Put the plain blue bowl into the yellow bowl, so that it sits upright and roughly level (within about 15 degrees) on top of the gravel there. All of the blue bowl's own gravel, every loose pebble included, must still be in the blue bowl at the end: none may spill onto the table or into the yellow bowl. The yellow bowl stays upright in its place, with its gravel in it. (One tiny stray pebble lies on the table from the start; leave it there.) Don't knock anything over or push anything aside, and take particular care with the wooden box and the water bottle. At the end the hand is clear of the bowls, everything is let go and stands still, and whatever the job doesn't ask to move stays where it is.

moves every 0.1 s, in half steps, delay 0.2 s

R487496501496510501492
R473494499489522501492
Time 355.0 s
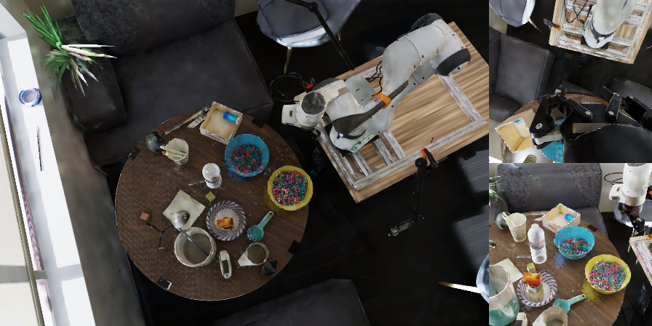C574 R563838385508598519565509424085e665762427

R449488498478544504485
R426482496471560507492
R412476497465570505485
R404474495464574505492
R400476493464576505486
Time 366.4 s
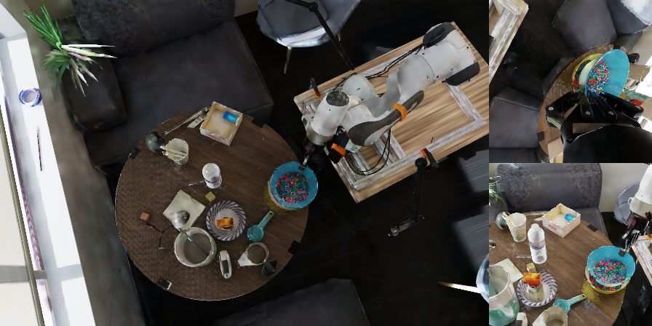C574 R561838343483591462455459421004e679771423

R492526508500500506496
R492528508500500506496
R492528506500500506496
R492524506498500506496
R492524506e509504490
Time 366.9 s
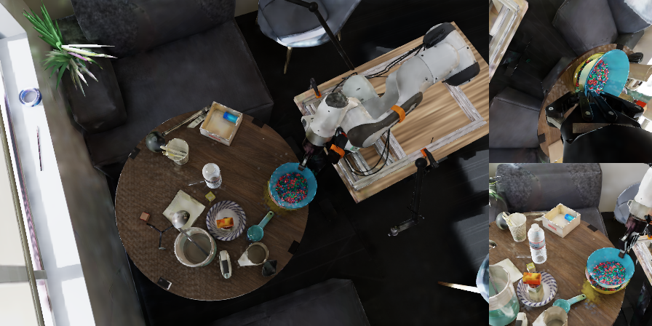C574 R560841343482591463455459421004e678771423

R494522507498498506496e509504490
R494522509500498506496
R491520510502500507496
R491518510500500506496
R491518510
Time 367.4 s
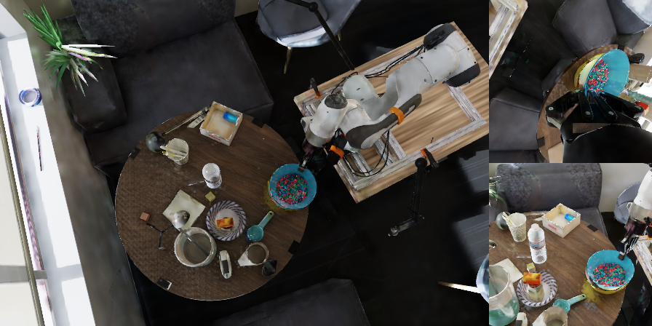C574 R561843342483591462456458421004e679770422

R492518512
R492518512
R492516512
R492516512
R500500500500500500496
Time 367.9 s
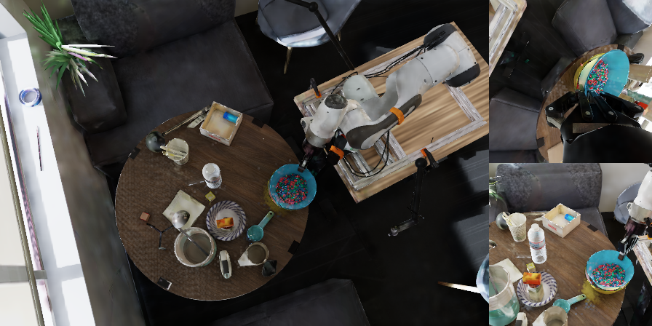C574 R560843342482590461456457421004e679770422

R500500500
hold
hold
R502498501500500500516
R502498501500500500516
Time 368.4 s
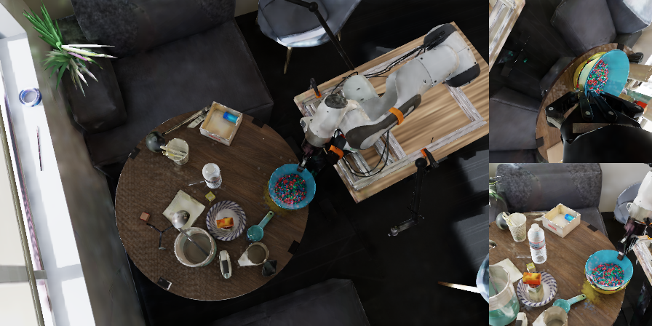C574 R560843342481590461456457421004e679770422

R502496501500500500514
R503494503500500500505
R505486505
R506480508
R509468513
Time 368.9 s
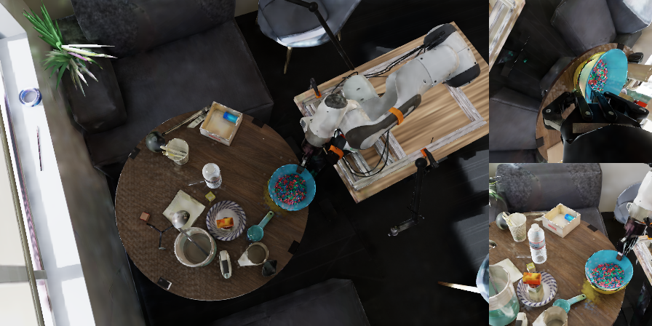C574 R559843342481590461456456421020e679771422

R514458518e531528492
R516440523501498498517e538534492
R517428529502498499517
R517418529502498499531
R515414529502498499522
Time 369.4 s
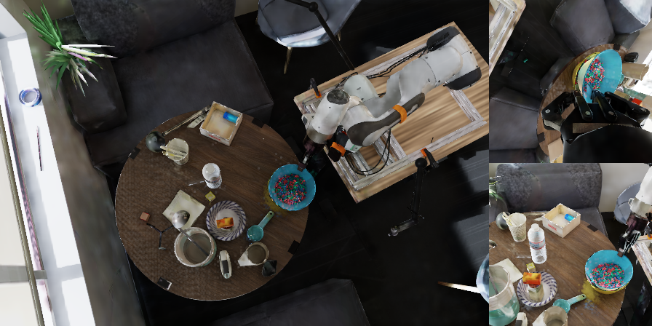C574 R561836344481590460456456422032e683774421

R514422525502500499525
R511432522502500499516
R509448519505502497512
R510460517505502497500
R508474517505502495500
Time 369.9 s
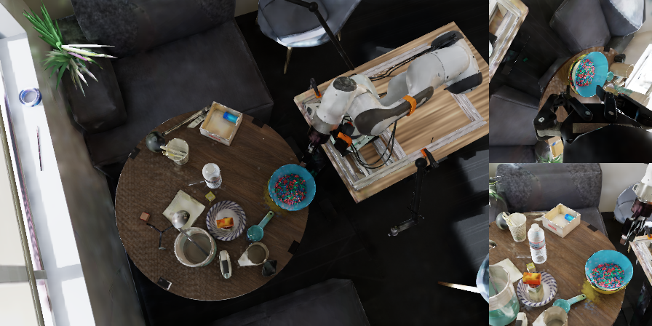C574 R562823346480589459458454421065e686777420

R506484514505504495500
R506492514504504495500
R506496514504504495500
R506496514504504495500
R505496514504504495500
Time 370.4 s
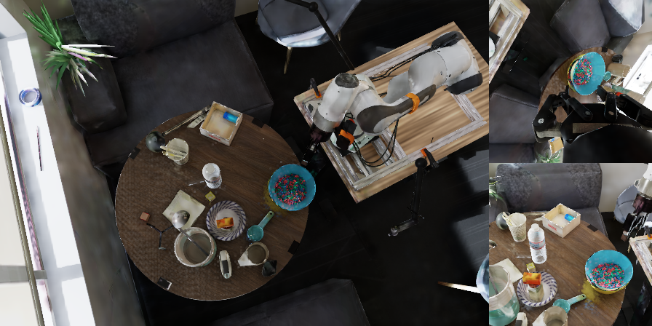C574 R562820347480589459459455421069e686777419

R504496509
R503496505
hold
hold
hold
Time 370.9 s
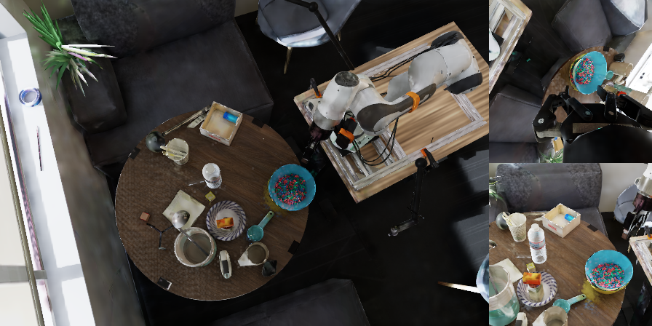C574 R563819349482590461456457421069e686777420

hold
hold
hold
hold
hold
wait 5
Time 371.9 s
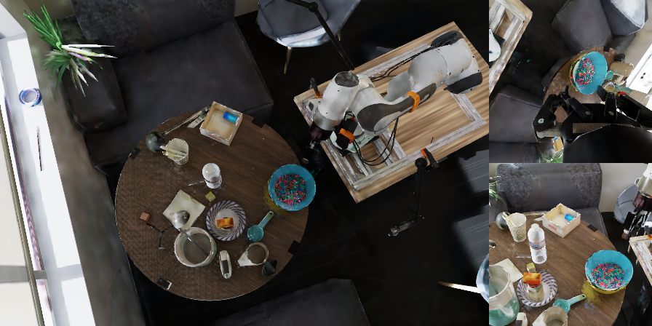C574 R563820348482590461456457421069e686777420

hold
hold
hold
hold
hold
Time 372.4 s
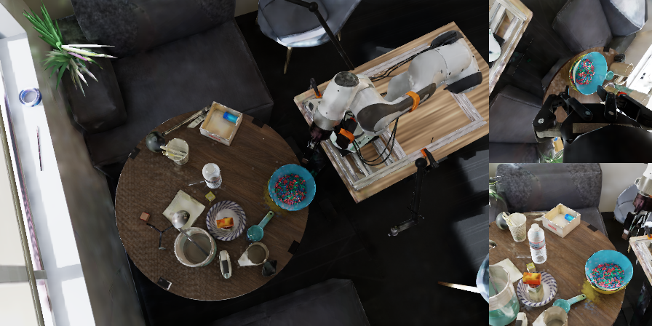C574 R563820348482590461456457421069e686777420

hold
hold
hold
hold
hold
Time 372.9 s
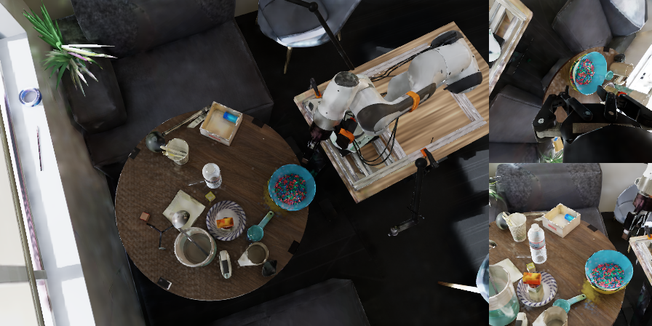C574 R563820348482590461456457421069e686777420

hold
hold
hold
hold
hold
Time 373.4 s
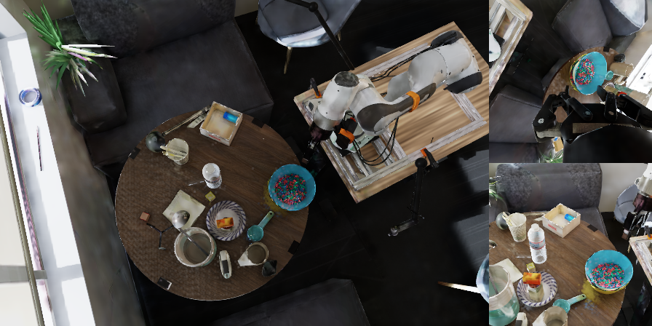C574 R563820348482590461456457421069e686777420

done
